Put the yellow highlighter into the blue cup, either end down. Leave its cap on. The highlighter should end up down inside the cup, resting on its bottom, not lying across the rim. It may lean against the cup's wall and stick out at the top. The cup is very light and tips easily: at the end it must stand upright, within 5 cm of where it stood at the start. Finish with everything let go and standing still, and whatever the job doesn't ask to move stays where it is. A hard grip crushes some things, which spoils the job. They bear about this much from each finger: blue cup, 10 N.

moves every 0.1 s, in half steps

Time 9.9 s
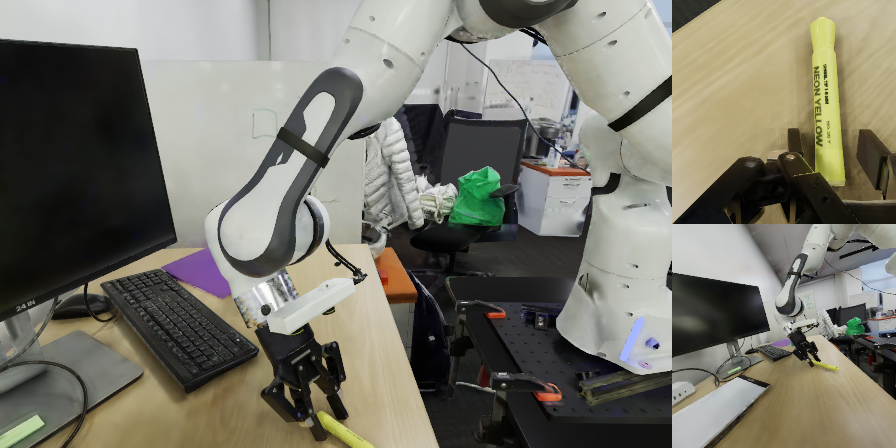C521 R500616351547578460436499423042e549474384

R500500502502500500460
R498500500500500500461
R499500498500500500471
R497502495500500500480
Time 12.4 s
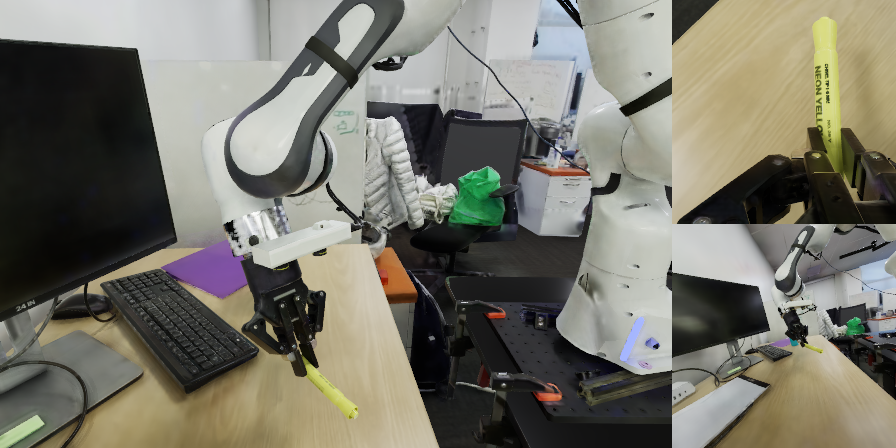C521 R490591358530590469429500430017e564458385

R502322616551534544490
R495350633553536542490
R490372644554536540490
R482398654555536537490
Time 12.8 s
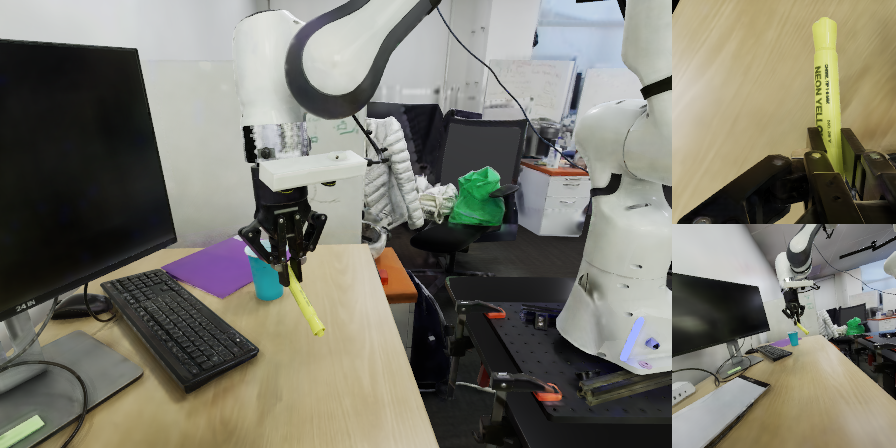C521 R483569378505600494418501443017e584445386

R472414658555536535490
R465434664554536530490
R458448667555536528490
R452464672555534526490
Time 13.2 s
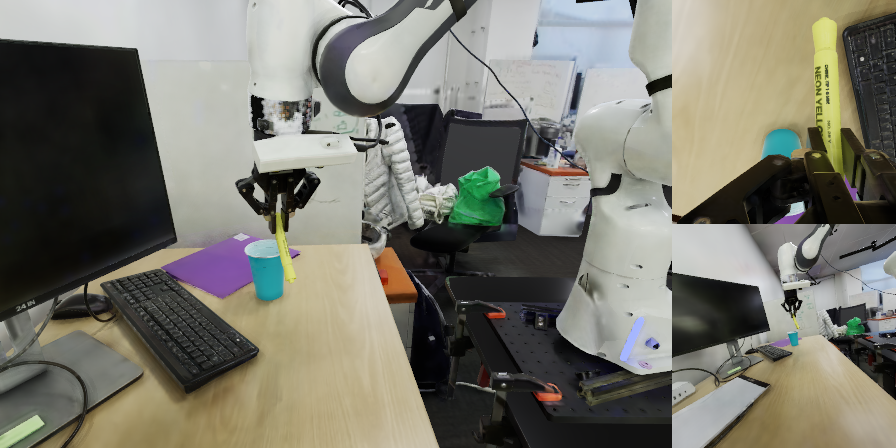C521 R476559403490596525409501459017e589443389

R445472676556534524490
R444486665553532520490
R442496656549530517490
R448504631543524511490
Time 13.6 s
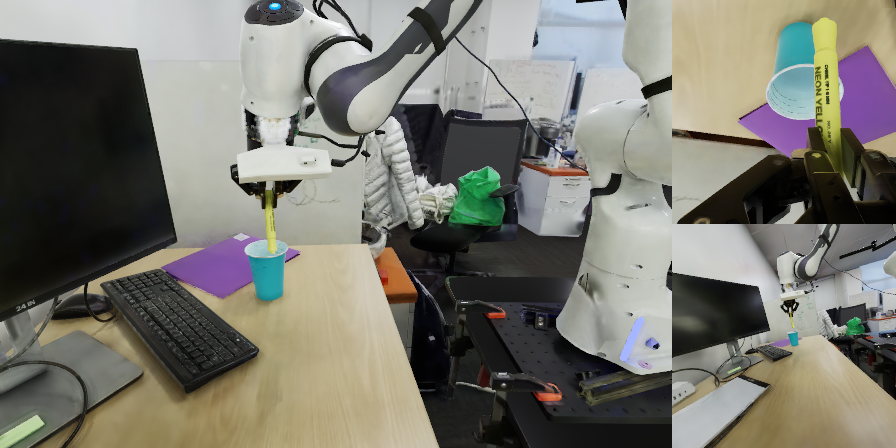C521 R467557427485585551404499473017e583446389

R457506613537522507490
R471502583528518503490
R482496563522514502490
R493488544516510500490
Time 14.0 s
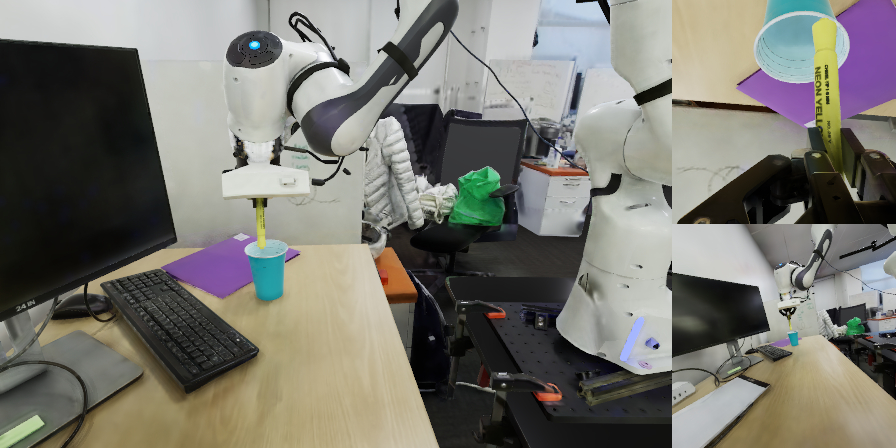C521 R461560437485578561402498479017e574450389

R503484530511508499490
R511480523509506496490
R514480520507506496490
R516480518507506496490
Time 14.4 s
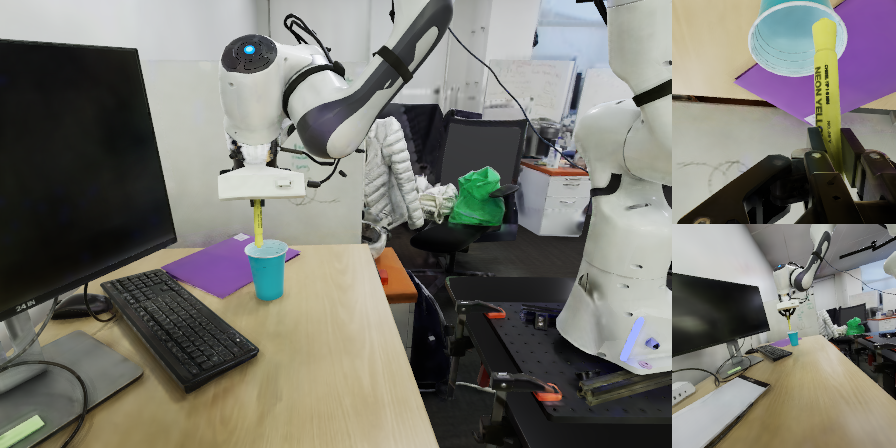C521 R460560439486576563402498480017e573451389

R516482518507506496490
R513486514505504497490
R510490509
R507494504
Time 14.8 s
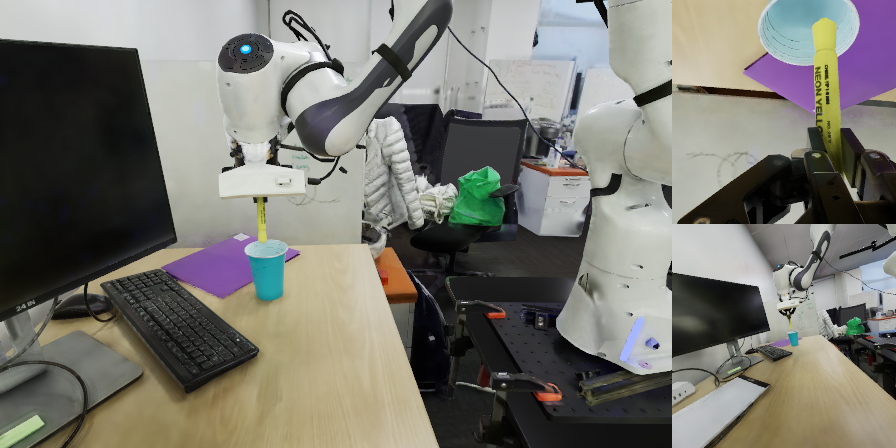C521 R462558441488575565402500482017e573451388

R506496501
R504496499
R502496499
R502498499
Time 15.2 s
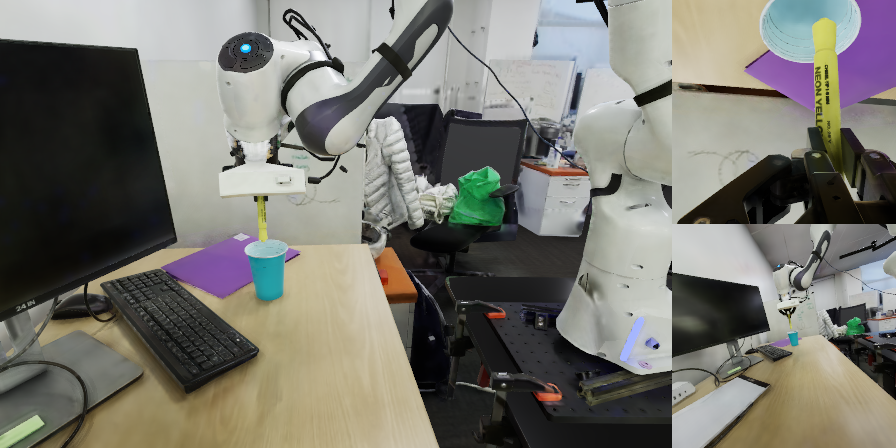C521 R462558441488575565402500482017e573451388

R504500499
R504502499
R504502499
R504502499
R504502499
hold
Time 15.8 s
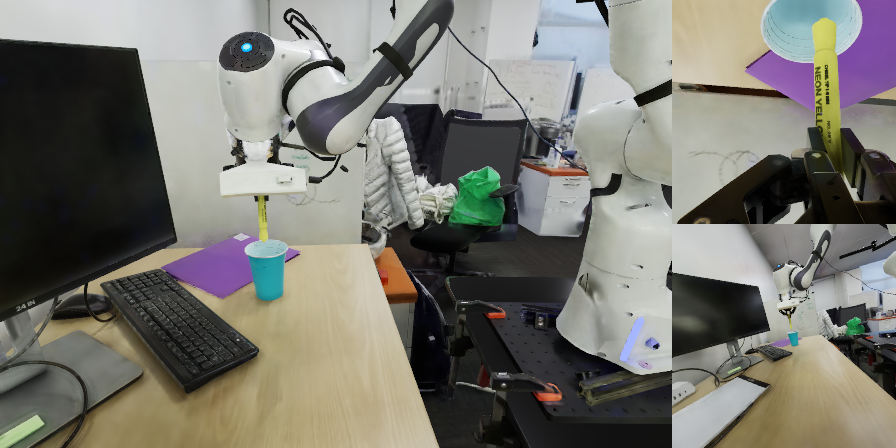C521 R462558441489575565402500482017e573451388

hold
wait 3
R496504516
R494506533
R492532549
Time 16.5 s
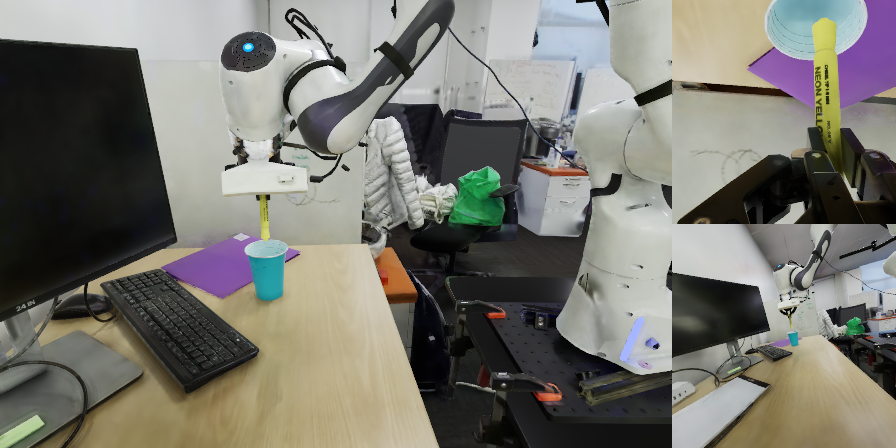C521 R463557443489575566401500483017e573451389

R489558561
R484592546
R483616527
R481630510
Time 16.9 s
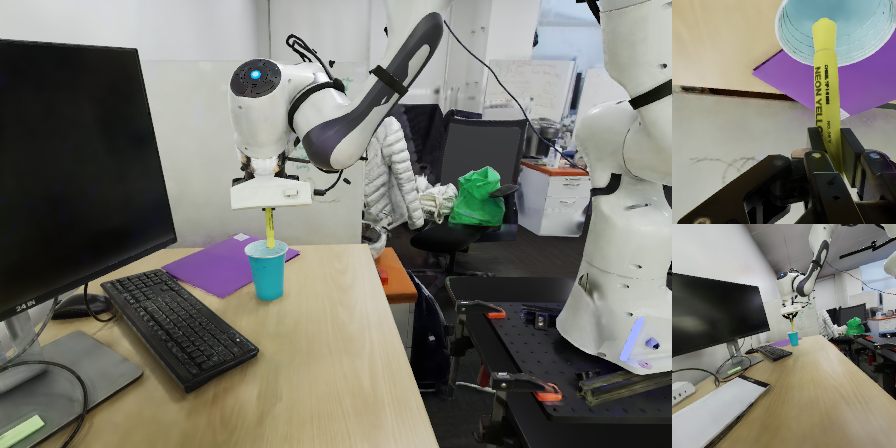C521 R464568449490575566402502483017e569454390

R482632499
R480620499
R479604503
R476580506
